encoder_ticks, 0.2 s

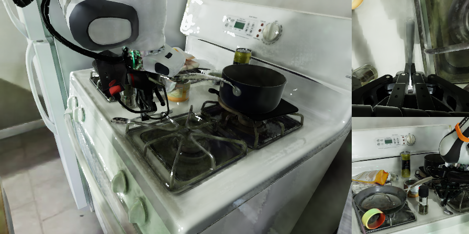R joints -37 -3 45 -144 22 149 5, 485 85 19, 11 18 -98, -26 -94 -21, 6. Camera 227 -363 342, 54 66 -53, 79 -61 5
1622,2019,2560,412,2295,3739,2105,6

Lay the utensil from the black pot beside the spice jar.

1622,2047,2573,437,2274,3730,2119,0
